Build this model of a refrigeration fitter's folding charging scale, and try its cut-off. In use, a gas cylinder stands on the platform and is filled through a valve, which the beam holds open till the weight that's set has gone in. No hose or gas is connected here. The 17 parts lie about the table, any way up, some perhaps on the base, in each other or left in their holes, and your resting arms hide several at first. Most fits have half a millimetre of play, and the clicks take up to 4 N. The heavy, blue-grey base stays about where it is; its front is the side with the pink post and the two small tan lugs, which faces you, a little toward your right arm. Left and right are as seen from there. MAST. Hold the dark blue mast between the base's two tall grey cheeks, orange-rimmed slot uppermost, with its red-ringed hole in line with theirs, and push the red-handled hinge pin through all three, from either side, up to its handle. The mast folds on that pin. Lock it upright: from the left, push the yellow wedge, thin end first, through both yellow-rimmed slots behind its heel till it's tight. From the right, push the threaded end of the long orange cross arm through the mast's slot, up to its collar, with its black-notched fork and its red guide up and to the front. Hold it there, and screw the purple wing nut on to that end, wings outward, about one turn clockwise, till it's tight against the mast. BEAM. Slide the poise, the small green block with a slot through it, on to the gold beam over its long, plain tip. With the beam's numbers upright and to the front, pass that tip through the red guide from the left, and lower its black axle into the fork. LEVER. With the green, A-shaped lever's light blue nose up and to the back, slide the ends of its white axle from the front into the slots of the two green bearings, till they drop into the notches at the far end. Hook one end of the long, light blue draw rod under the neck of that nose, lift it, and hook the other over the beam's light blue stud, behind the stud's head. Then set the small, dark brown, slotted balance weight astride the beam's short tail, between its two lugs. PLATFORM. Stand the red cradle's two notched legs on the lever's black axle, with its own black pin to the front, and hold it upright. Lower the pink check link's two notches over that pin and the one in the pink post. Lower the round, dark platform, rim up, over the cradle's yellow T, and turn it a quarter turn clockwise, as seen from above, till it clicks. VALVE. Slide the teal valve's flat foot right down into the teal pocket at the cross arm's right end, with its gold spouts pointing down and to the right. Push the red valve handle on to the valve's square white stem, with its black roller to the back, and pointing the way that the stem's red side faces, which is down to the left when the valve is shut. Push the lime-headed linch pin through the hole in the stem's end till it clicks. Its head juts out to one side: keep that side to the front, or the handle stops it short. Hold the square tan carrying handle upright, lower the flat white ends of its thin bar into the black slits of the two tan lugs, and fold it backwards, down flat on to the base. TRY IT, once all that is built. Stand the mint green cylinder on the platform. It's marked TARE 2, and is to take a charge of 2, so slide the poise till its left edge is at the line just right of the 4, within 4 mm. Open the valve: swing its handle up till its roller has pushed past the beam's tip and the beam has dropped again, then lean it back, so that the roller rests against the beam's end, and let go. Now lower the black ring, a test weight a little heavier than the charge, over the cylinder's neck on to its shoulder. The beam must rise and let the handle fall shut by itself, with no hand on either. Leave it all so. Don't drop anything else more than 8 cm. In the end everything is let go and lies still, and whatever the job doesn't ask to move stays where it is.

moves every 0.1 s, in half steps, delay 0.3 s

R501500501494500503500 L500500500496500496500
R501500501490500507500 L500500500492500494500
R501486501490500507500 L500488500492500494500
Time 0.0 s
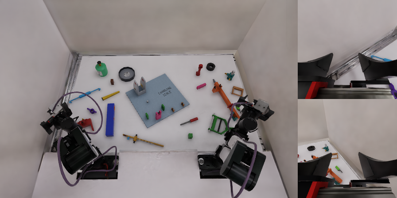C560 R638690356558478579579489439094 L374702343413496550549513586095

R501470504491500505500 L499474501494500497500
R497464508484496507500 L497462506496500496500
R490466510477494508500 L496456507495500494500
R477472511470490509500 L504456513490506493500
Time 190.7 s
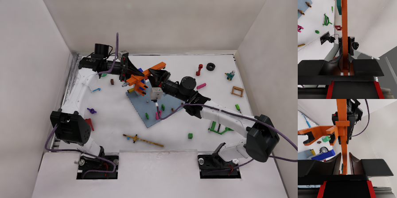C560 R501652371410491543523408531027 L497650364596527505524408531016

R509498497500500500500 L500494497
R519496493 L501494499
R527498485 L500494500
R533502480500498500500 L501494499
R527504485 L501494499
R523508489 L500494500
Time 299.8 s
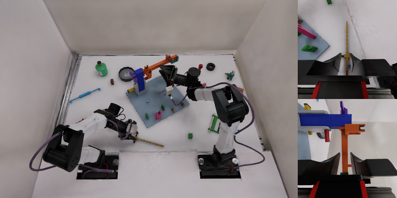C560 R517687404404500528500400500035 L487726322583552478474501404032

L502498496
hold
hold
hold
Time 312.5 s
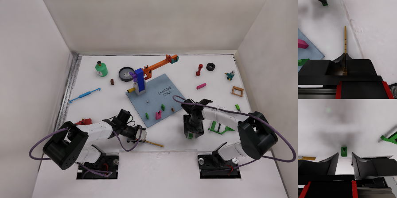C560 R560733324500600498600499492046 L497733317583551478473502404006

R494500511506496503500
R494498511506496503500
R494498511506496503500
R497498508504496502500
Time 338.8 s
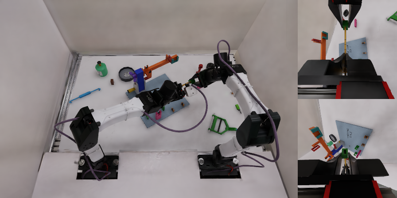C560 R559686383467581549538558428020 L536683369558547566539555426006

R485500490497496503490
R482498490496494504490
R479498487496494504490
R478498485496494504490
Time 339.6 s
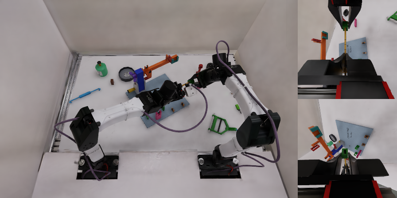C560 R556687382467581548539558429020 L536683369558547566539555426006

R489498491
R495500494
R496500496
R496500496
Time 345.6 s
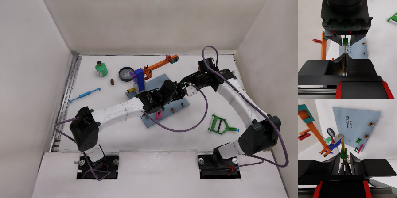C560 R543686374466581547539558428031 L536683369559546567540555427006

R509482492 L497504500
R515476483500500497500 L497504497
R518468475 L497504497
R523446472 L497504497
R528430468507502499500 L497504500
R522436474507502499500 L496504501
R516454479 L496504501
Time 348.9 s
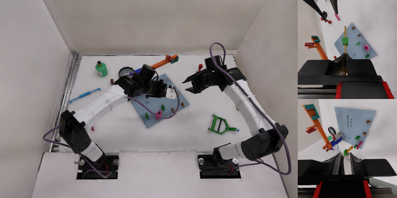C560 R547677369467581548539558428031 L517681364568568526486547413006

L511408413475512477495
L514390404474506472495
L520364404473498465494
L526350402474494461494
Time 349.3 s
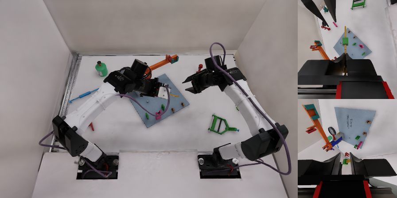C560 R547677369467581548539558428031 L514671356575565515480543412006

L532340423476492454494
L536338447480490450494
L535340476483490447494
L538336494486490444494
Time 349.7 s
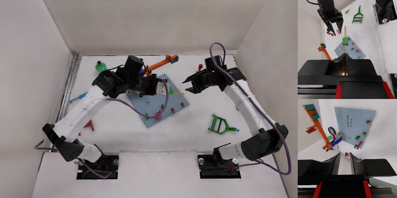C560 R547677369467581548539558428031 L516653347583554515490541409006

L535328500489492442494
L534326504490494440494
L526332498490498440494
L519332491490500440495
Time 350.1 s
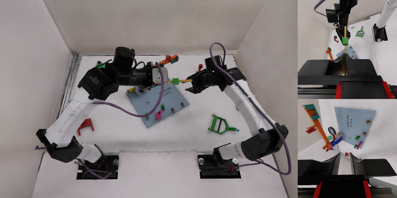C560 R547677369467581548539558428031 L519626344592532522509537408006

L509338486496504443494
L500340486502504446494
L502386490503506462494
L507432496502506476495
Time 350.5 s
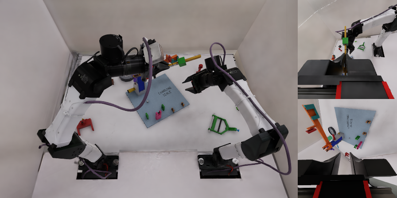C560 R547677369467581548539558428031 L520606343596511526521531407006

L513472502500506489494
L517492506499506496495
L515492508500506497494
L514492506502506496494
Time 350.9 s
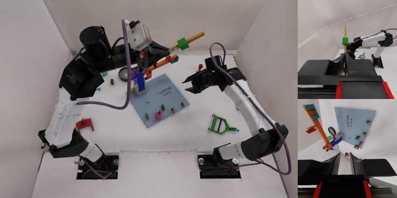C560 R547677369467581548539558428031 L519590341596493526527527408006

L511490503502504496494
L504490499
L501490499
L501494499
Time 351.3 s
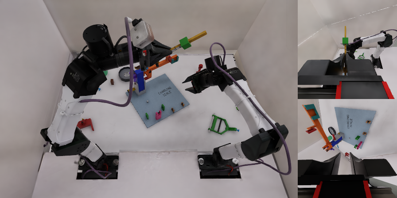C560 R547677369467581548539558428031 L520590342597493525526526407006

hold
hold
hold
L502510528490494501494
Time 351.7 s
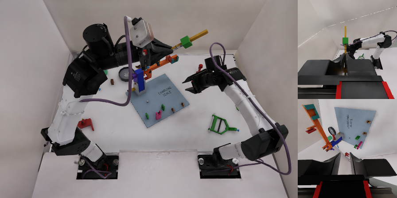C560 R547677369467581548539558428031 L521589342597491524525526407006

L504518560480486502494
L503520558481486504494
L507548562481488512494
L505572555481488521494
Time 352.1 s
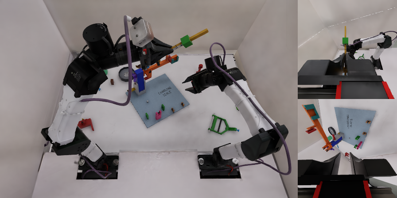C560 R547677369467581548539558428031 L521589343597491524526526407006

L503584558482488525494
L500574550485490522494
L497580552487488524494
L494584555488488525494
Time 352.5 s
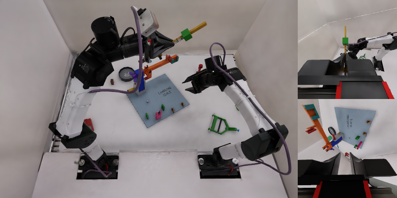C560 R547677369467581548539558428031 L523594354595496530530520407006

L493590559486488526494
L494588555486488526494
L494600558482488528494
L491606558481488529494
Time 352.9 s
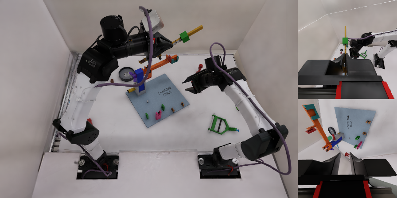C560 R547677369467581548539558428031 L523601361594504535533518407006

L486608558481488529495
L485590545484492526494
L483596543481492526494
L482598542481492526494
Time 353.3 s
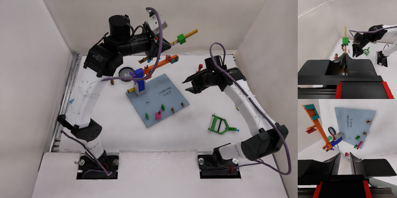C560 R547677369467581548539558428031 L523610369591514539537515408006

L476600545481492526494
L478584532484494524494
L476594533482494525494
L474602533479494528494
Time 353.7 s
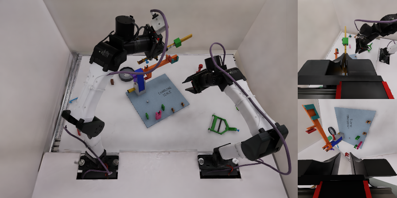C560 R547677369467581548539558428031 L521620376588524541540512409006

L469610537478492529494
L472594529479494525494
L470598526479494525495
L467600523477496525494
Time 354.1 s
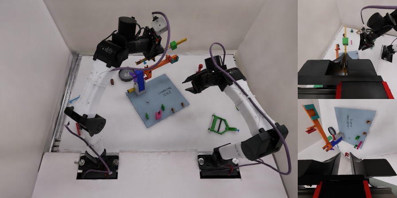C560 R547677369467581548539558428031 L519629382584533543543509410006

L461606526475494526494
L468590519480496522494
L466596516478496523494
L466598510478498523494
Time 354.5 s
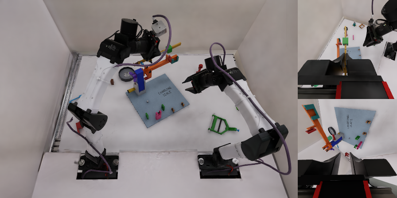C560 R547677369467581548539558428031 L515641389579543544546506412006

L463598510477498522494
L463602513478498521494
L466596510480498519494
L472584505483500516494
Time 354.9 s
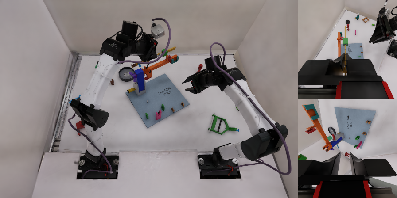C560 R547677369467581548539558428031 L512649394575550544549504413006

L479564504487500512494
L483554499488502511494
L487546498491502508494
L492542497490502507494
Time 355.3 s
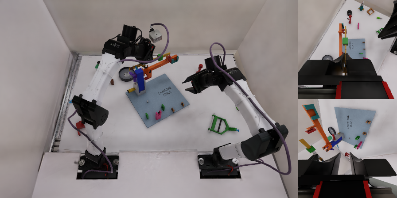C560 R547677369467581548539558428031 L508660397570558542551500414006

L495542494490500504494
L495538494493500504494
L497538494493500504494
L496530490493500504494
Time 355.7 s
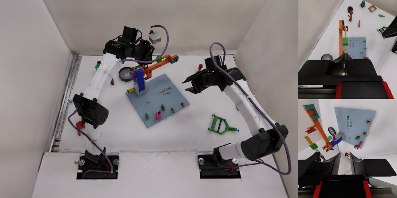C560 R547677369467581548539558428031 L507664398569560541552499414006

L498520489
L498520486494502503494
L496518481493502504494
L495512480494502503494
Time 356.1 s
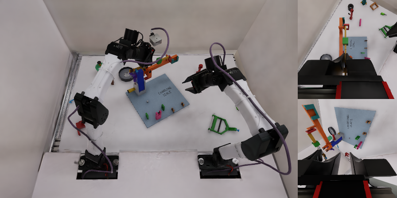C560 R547677369467581548539558428031 L508668400568561541552499415006

L495510480494502503494
L493510481494502503494
L495508480494502503494
L495506480494502503494
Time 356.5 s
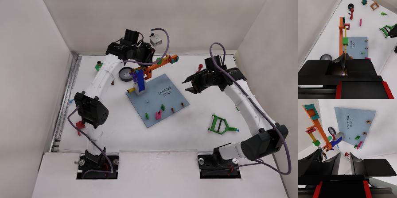C560 R547677369467581548539558428031 L508669400568561541552499415006

L496500481
L493494484
L495492486
L495492489
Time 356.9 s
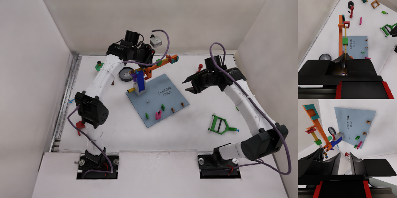C560 R547677369467581548539558428031 L508671400568562540552498415006

L497494491
L499498496
hold
L503504500
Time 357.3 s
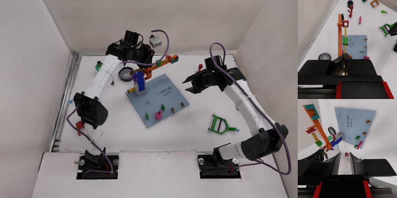C560 R547677369467581548539558428031 L507670398567563539552497415006

L501504501
L503502503
hold
L503502503
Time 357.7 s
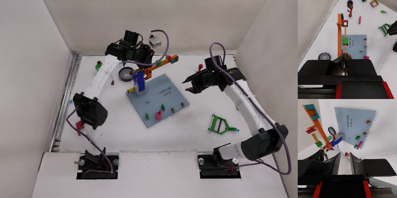C560 R547677369467581548539558428031 L507670397567563539552497415006

L503502503
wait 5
L504502504
L507502507
L507502507
L507504510
L504506507
L504506504
L504504504
L504504504
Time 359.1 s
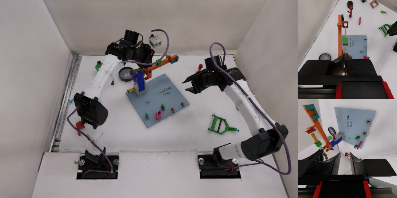C560 R547677369467581548539558428031 L507670398568562539552498415006

L504504504
L504504504
L504504504
L503502503
hold
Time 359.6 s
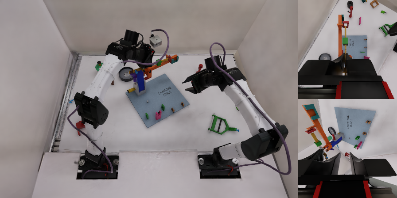C560 R547677369467581548539558428031 L507670399567563539552498415006

hold
hold
L503500500
hold
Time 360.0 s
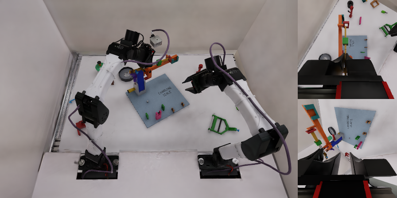C560 R547677369467581548539558428031 L507670399567563539552498415006

hold
hold
hold
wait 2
L500500500
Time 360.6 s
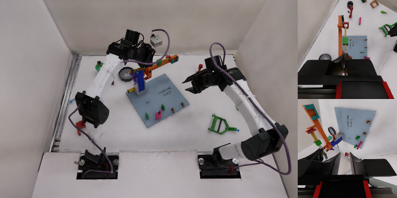C560 R547677369467581548539558428031 L508670399568563539552497414006

L501500499
L503500497503500500494
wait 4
L499500501
L499496501
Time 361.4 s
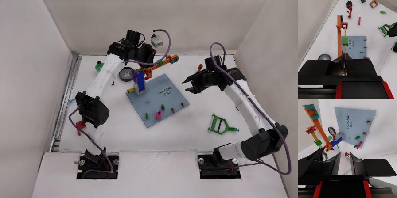C560 R547677369467581548539558428031 L509670399568563538551497414006

L500490503
L501486501
L500486500
L500488497
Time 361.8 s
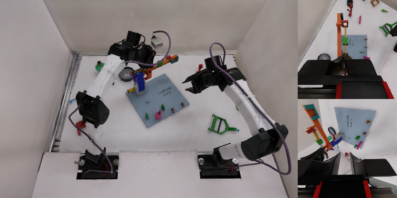C560 R547677369467581548539558428031 L508672399567564538552497415006

L500490497
L500490497
L500494497
hold
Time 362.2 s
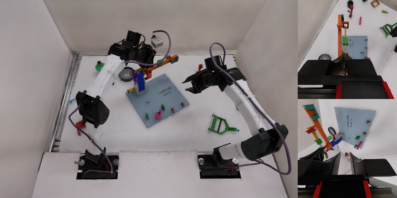C560 R547677369467581548539558428031 L509672399567563539552498415006

L501498499
L503500500
hold
hold
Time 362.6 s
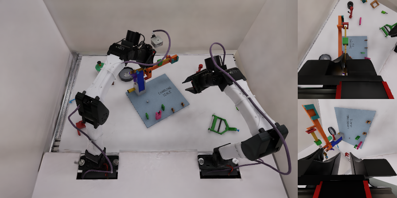C560 R547677369467581548539558428031 L509670399568562540552498414006

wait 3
L500500503
L501500504
hold
hold
L501508501
L501510501
L503510503
L504510502
L504510502
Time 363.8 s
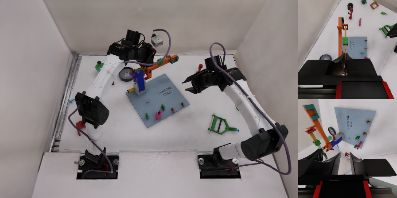C560 R547677369467581548539558428031 L509669399568562540552499414006

L504510502
L504510502
L503508503
L504504504
L504500504
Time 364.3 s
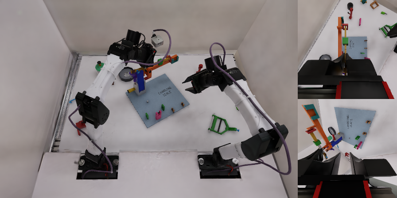C560 R547677369467581548539558428031 L509670399568562540552499414006

L508498506
L511498506
L507498504
hold
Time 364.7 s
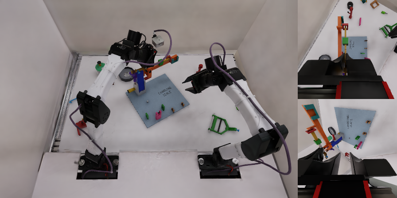C560 R547677369467581548539558428031 L510671400568562539552498414006

hold
L496502498
L497500497
L497500497
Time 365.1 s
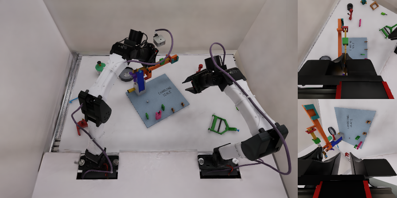C560 R547677369467581548539558428031 L511671401568562540551499414006

hold
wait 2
L504498502
L510498505
L513500507
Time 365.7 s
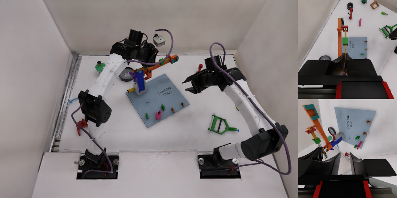C560 R547677369467581548539558428031 L511671401567562540552498414006

L517504509
L517510509
L517508509
L511506506
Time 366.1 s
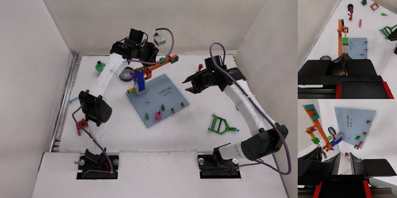C560 R547677369467581548539558428031 L512670401568562540552499415006

L506504503
L503504500
L501504501
hold
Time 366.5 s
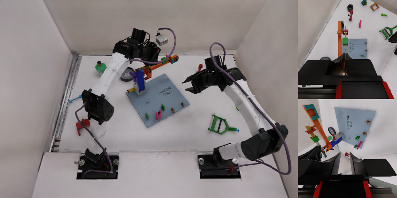C560 R547677369467581548539558428031 L514671402568562540552499414006

hold
hold
hold
hold
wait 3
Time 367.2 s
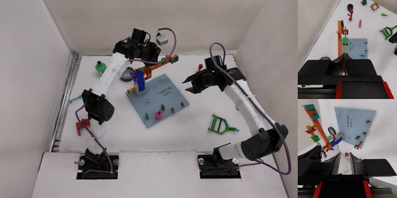C560 R547677369467581548539558428031 L514671402567562540552498414006

hold
L500498500
L500496500
hold
L500500500501500499494
L499504499
L499506499
